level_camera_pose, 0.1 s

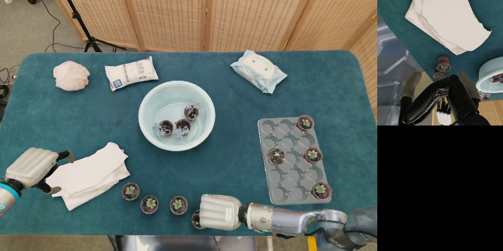R 56 763 23, -3 97 -25, -100 -1 7, 66, tips -22 86 128, -36 141 144, -29 81 87, -42 78 75, -55 82 61. L -361 682 131, 50 85 -15, 28 0 96, 69, tips 33 80 127, 49 138 137, 46 76 89, 53 76 66, 69 76 56. Camera 859, -2 93 37, 100 2 0
R514691256497597475400499507066t500500500i500500500m500500500r500500500l500500500 L410670283550585485528500596069t500500500i500500500m500500500r500500500l500500500

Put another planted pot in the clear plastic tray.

R510692255498596474400499505073i500499500 L410670283550585485528500596074
